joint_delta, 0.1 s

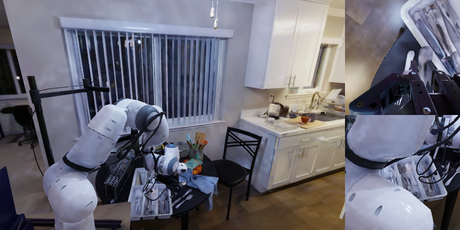R joints 35 40 6 -122 -18 164 11, 417 373 123, 4 0 -100, -73 69 -3, 17. Camera 238 -502 926, 18 94 -29, 98 -19 0

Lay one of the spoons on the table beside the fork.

R485531497561562455564483
